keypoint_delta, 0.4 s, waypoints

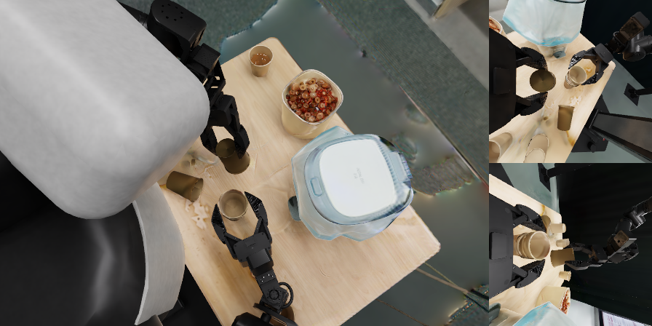R -33 918 193, -38 20 90, 92 -3 40, 72. L -38 889 299, 19 86 -47, -92 32 22, 56. Camera 1041, 0 95 30, 100 0 0

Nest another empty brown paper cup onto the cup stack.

R514465489477483492514500509 L453438527628439450554390465
